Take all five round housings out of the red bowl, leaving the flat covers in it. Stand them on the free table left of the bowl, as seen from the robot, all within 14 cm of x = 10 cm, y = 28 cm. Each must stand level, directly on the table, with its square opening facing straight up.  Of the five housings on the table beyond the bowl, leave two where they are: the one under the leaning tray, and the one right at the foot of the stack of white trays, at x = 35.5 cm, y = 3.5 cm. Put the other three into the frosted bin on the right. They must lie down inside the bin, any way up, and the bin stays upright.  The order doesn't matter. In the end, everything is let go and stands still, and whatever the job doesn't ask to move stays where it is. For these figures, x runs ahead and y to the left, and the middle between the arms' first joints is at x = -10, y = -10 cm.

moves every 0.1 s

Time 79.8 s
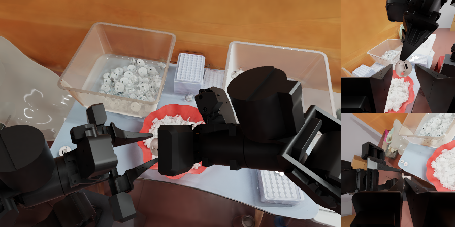C560 R494589287421555527561570536000 L492591286588526539536517408040

L504503502
L503503502
L503504503
L503502502
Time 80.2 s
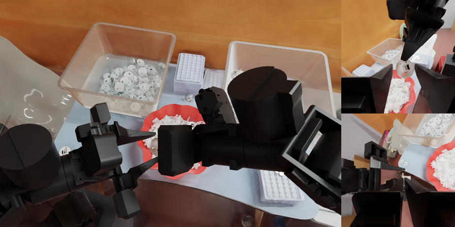C560 R494589287421555527561570536000 L493592287588526539536517408040

L502501500500500500495
L500501500500500500495
L500501500500500500495
L500501500500500500495
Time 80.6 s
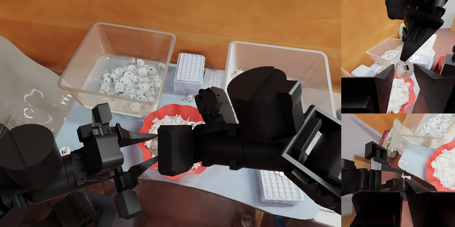C560 R494590287421555527561570536000 L493592287588526539536517408033

L500500500500500500495
hold
hold
hold
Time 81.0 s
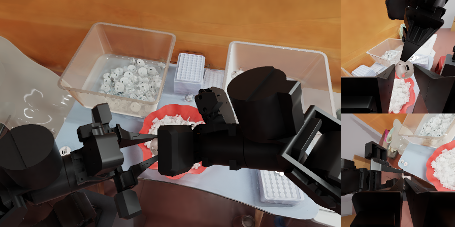C560 R494590287421555527561570536000 L493592287588526539536517408031

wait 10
R500500500500500500514
R500500499500500500510
hold
hold
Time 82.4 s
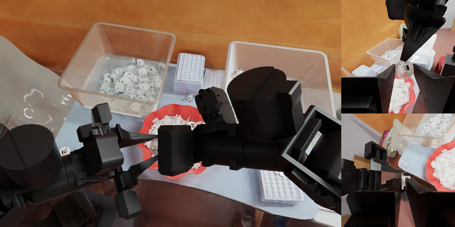C560 R494590287421555527561570536007 L493592287588526539536517408031

hold
hold
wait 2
R513483496
R526466491
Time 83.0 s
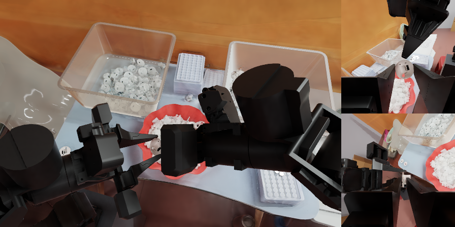C560 R497586286421556527562570536010 L493592287588526539536517408031

R520473493
R507490497
R499502500
hold
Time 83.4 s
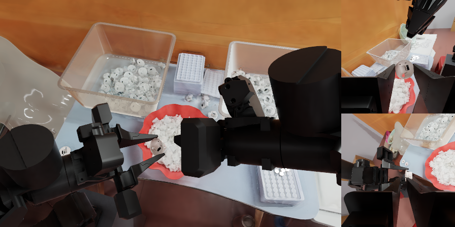C560 R500580284421555527561570536010 L493592287588526539536517408031

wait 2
L500505507497497501500
L497520526490487505500
L489541550481473509500
L474560566473461511500
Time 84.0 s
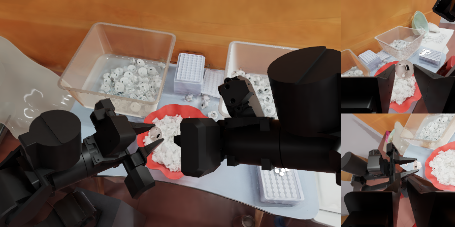C560 R500581284421555527561570536010 L492600297578538550551508414031

L455572568469453511500
L439576559468449509500
L429575544470449508500
L429565526475453507500
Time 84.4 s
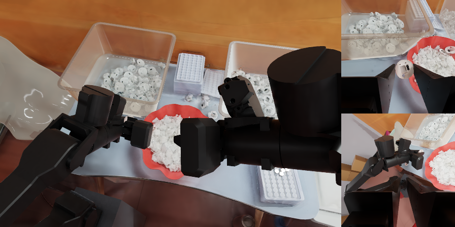C560 R500581284421555527561570536010 L466634322522577561597492476031

L441550510481463506500
L462530502488477504500
L484512500495491502500
L497503500
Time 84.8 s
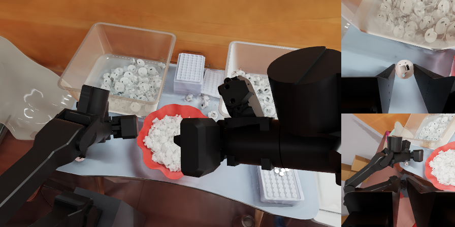C560 R500581284421555527561570536010 L453645323501585552600496505031

hold
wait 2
L489505505499493500500
L465518512498479502500
L445528514497469503500
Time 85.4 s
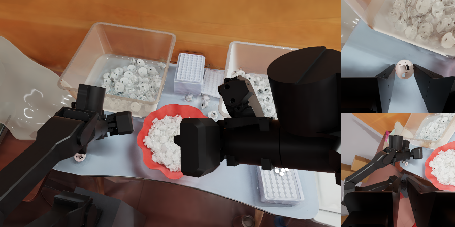C560 R500581284421555527561570536010 L444649325491586550597498522031

L451526508497473503500
L476513502498487501500
L495503500500497501500
hold
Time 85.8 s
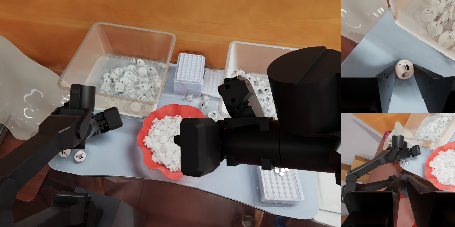C560 R500581284421555527561570536010 L435654327480587545592501539031

hold
hold
hold
L500502500
L500503500
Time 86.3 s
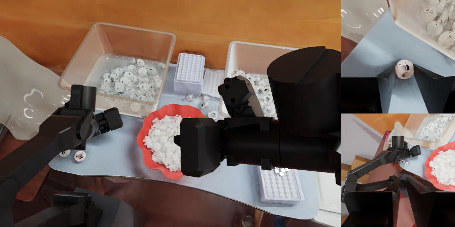C560 R500581284421555527561570536010 L436655327480587546592501539031

L500503501
L500504501
L500505500
L500504500
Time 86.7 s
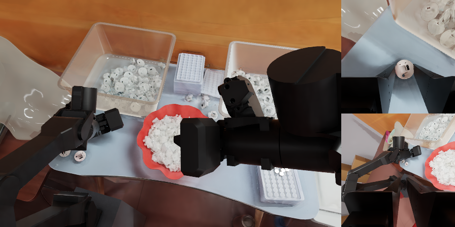C560 R500581284421555527561570536010 L435656327480586546592501539031

L500500500
L500500500
hold
hold
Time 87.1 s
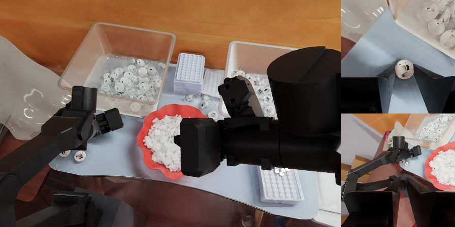C560 R500581284421555527561570536010 L435656327480587546592501539031

L500500500500500500511
L500500500500500500511
L500500500500500500506
hold
